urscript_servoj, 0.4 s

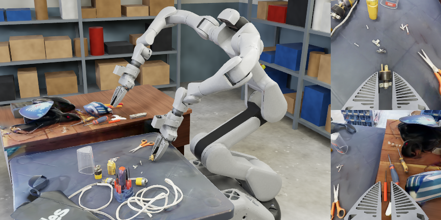R joints 82 -69 -152 -120 117 -23 -28, 573 -261 183, 56 14 -82, 23 -97 -1, 24. L joints -37 58 126 -128 -128 -5 53, 464 130 27, 41 -11 -91, 2 -99 13, 34. Camera 989 1682 864, -33 -88 -34, -94 35 0
servoj([1.4325, -1.2066, -2.6582, -2.0929, 2.0463, -0.4035, -0.4923]) # right
rq_move(205) # right
servoj([-0.6409, 1.0115, 2.1979, -2.2358, -2.2324, -0.0830, 0.9314]) # left
rq_move(182) # left

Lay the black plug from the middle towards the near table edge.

rq_move(201) # right
servoj([-0.6374, 1.0126, 2.2032, -2.2244, -2.2285, -0.0863, 0.9055]) # left
rq_move(150) # left
